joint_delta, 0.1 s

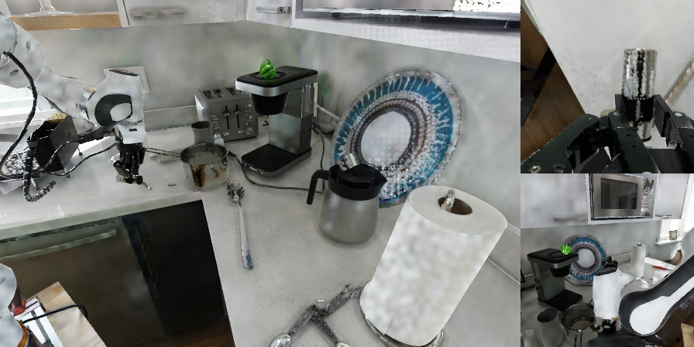R joints 30 3 -1 -127 15 128 80, 440 294 64, -12 17 -98, 87 49 -2, 31. Camera 127 -544 548, 64 56 -52, 64 -77 -3

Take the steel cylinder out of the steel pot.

R511473512447508547522469
